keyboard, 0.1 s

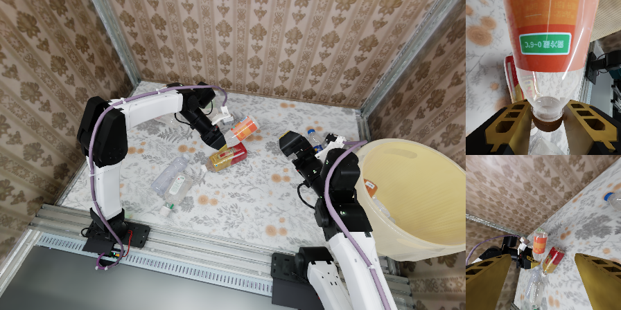R 174 494 346, -25 29 92, 62 78 -8, 93. L -34 627 439, 62 72 -31, 24 -55 -80, 38. Camera 751, 0 84 54, 100 0 0

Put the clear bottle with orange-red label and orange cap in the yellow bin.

R> a8 f7 w4 i3 q2 j1 L> d9 r6 s5 k1 e1 l3 x38
